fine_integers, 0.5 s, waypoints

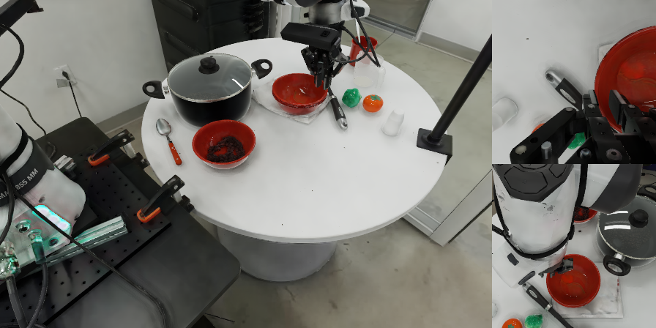R 687 -132 117, -1 -11 -99, -1 99 -11, 21. Camera 60 -468 576, 46 47 -75, 69 -72 -3
68742,-13201,11670,119,-31302,1789,2085

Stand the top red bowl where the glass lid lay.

68989,-13612,8547,135,-31328,1792,2144
